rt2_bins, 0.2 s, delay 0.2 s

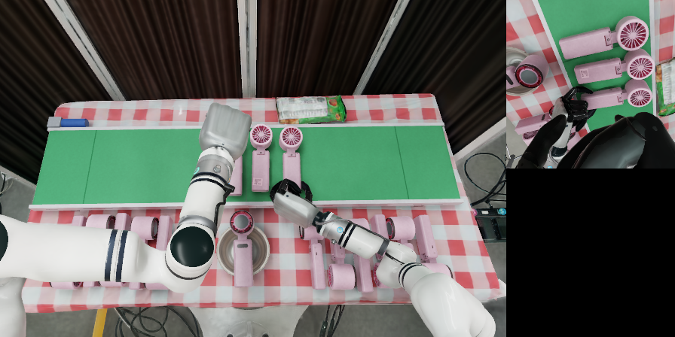R 494 -100 67, 67 -9 -73, 6 100 -8, 46, tips -30 95 116, -47 131 134, -42 84 79, -49 82 58, -69 84 49. L 497 42 278, 5 -24 -97, 97 -22 11, 47, tips 17 93 120, 37 130 140, 40 86 94, 46 86 65, 62 90 52. Camera 209 -6 889, 37 1 -93, 3 -100 0

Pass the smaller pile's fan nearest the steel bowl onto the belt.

0 128 128 130 128 128 129 118 127 127 129 128 129 128 128 128 128 128 128 128 128 128 128 128 128 128 128 128 128 125 128 128 128 128 128 128 128 128 128 128 128 128 128 128 128
